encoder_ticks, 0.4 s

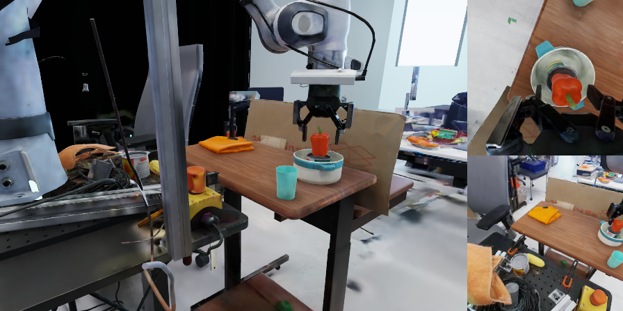R joints -7 36 -13 -103 11 138 -54, 620 -213 90, 0 -1 -100, -48 88 0, 77. Camera 17 -674 268, 56 78 -28, 81 -58 0
1972,2456,1896,879,2172,3620,1430,77

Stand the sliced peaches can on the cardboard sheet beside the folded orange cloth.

2004,2358,1865,860,2143,3522,1497,87
